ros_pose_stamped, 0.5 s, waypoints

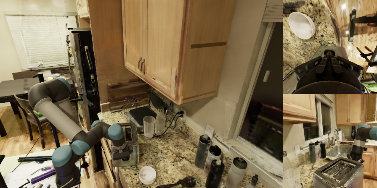R 354 -124 127, 22 23 -95, -94 32 -14, 1. Camera 127 -846 919, 39 82 -42, 90 -43 0
pose: {position: {x: 0.3537, y: -0.1235, z: 0.1273}, orientation: {x: -0.582, y: 0.797, z: 0.028, w: 0.159}}
gripper: {position: 0.0010}

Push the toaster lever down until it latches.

pose: {position: {x: 0.3534, y: -0.1224, z: 0.1158}, orientation: {x: -0.582, y: 0.797, z: 0.030, w: 0.158}}
gripper: {position: 0.0000}
